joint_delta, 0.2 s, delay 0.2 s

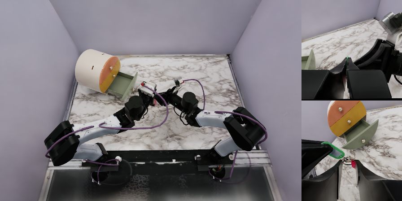R joints 39 86 31 55 -9 32, 301 1 191, 67 74 -2, 63 -57 -53, 31. L joints -56 73 38 34 -26 0, 292 19 251, 87 -49 -2, -49 -87 0, 2. Camera -173 44 954, 50 -1 -87, -2 -100 0

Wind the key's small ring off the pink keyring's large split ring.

R500500498503500500492 L500500500500500500498
